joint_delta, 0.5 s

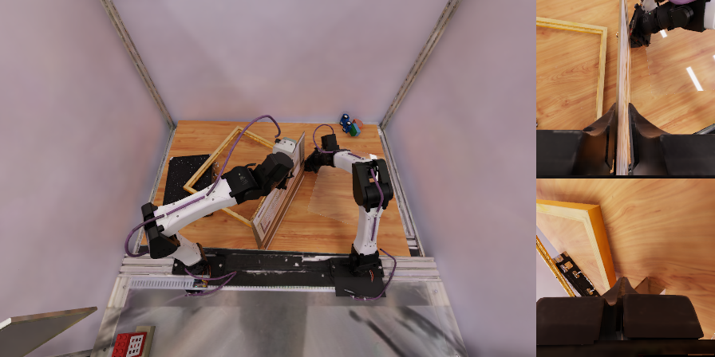R joints 11 120 78 -14 -29 58, 446 -109 39, 39 56 -73, -46 -56 -68, 0. L joints -62 87 89 -42 -29 -23, 254 -18 283, 75 -37 -55, -43 -90 2, 13. Camera -167 14 959, 51 2 -86, 1 -100 -2

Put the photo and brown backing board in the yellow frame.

R511468474524516516500 L500496495507500503501
